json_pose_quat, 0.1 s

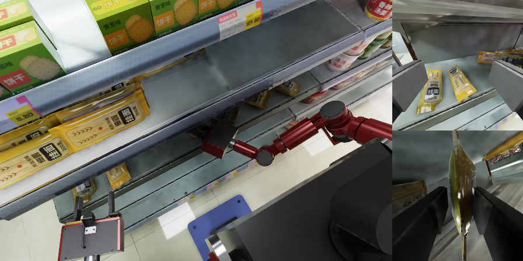R 442 13 365, 83 55 -9, -46 77 45, 29. L 329 398 482, 94 -33 -10, -33 -94 -4, 78. Camera 103 194 1173, 37 -20 -91, -48 -88 0
{"right": {"position": [0.442, 0.013, 0.365], "rotation": [0.582, -0.044, 0.738, 0.339], "gripper": 0.029}, "left": {"position": [0.329, 0.398, 0.482], "rotation": [0.099, 0.730, -0.139, 0.662], "gripper": 0.078}}

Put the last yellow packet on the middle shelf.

{"right": {"position": [0.442, 0.013, 0.358], "gripper": 0.000}, "left": {"position": [0.330, 0.398, 0.482], "rotation": [0.098, 0.729, -0.139, 0.663]}}
